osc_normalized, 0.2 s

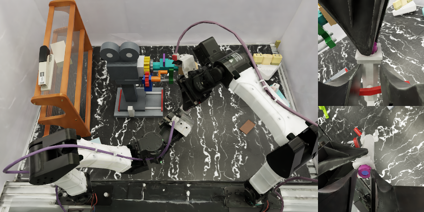R 249 -66 240, 14 54 -83, 71 -64 -29, 21. L 236 -49 202, 84 -54 6, -50 -80 -33, 26. Camera -172 -4 921, 52 4 -85, 2 -100 -4

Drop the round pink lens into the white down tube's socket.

[0.000, 0.000, 0.000, 0.000, 0.000, 0.000, 1.00, 0.000, 0.000, -0.003, 0.000, 0.000, 0.000, 1.00]
